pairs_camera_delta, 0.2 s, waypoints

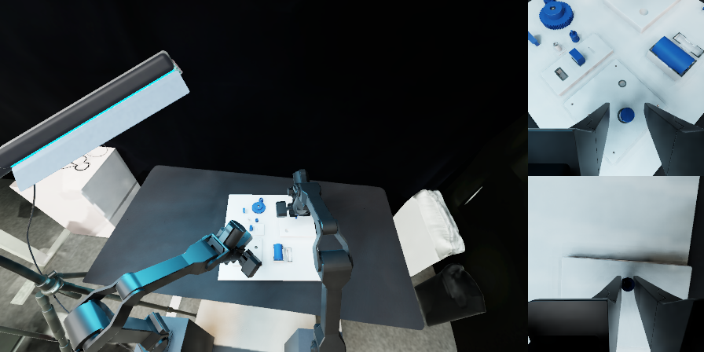R 138 161 940, -3 46 89, 100 -5 6, 9. L -65 268 805, 40 23 89, 72 52 -46, 34. Camera 861, 1 -66 -75

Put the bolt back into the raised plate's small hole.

R: position x=+0 y=+1 z=+3 rotation rx=+0.5 ry=+0.3 rz=-0.2 grip=-9 | L: position x=+0 y=+0 z=+0
